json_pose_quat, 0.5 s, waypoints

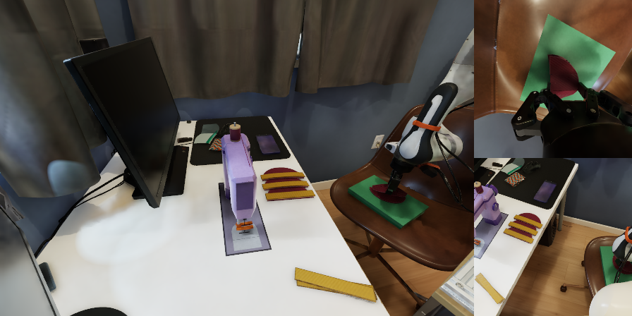R 387 -236 -182, 1 0 -100, -41 91 -1, 69. Camera 98 691 460, 74 -39 -55, -48 -88 -2
{"arm": {"position": [0.387, -0.236, -0.182], "rotation": [0.003, -0.209, 0.978, -0.002], "gripper": 0.069}}

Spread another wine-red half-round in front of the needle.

{"arm": {"position": [0.373, -0.149, -0.081], "rotation": [-0.001, -0.346, 0.938, 0.000], "gripper": 0.059}}
